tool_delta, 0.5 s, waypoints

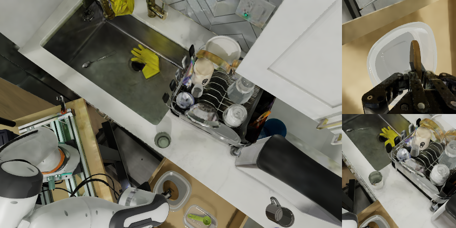R -16 1057 -127, 43 85 31, 70 -53 48, 11. Camera 1171, 0 97 23, 100 0 0

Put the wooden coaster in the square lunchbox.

R491508520497500498490
